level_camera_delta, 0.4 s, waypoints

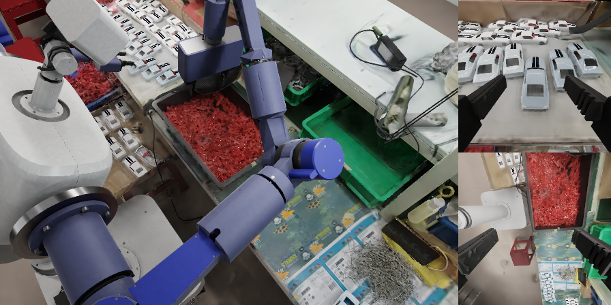R -50 600 554, -13 99 2, 86 10 50, 82. L -428 942 1020, 68 54 50, 59 -1 -80, 64. Camera 1023, 1 86 51, 100 -1 0

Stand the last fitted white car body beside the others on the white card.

R499500500500499500501 L495478495500501501501
